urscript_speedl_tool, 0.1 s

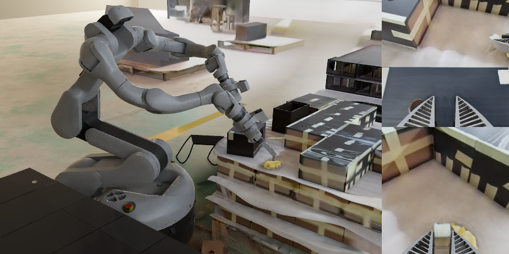R 370 802 1864, 66 74 9, 14 0 -99, 21. L 276 733 2055, 47 86 -20, -39 0 -92, 25. Camera 861, 0 34 94, 100 0 0

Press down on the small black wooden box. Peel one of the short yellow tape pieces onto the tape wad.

speedl(in_tool([-0.003, 0.003, 0.007, 0.00, 0.00, 0.00]), a=5) # right
rq_move(239) # right
speedl(in_tool([0.000, 0.000, 0.000, 0.00, 0.00, 0.00]), a=5) # left
rq_move(199) # left
